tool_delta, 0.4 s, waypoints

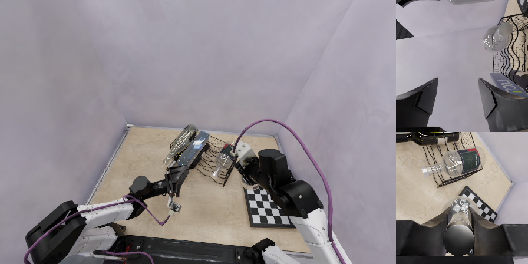R 207 545 331, -24 59 77, 74 -41 54, 29. L -36 615 355, 96 -10 28, 4 98 21, 72. Camera 873, 2 72 70, 100 -3 0

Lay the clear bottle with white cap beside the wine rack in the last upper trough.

R530533505479509478471 L467501459493499497501
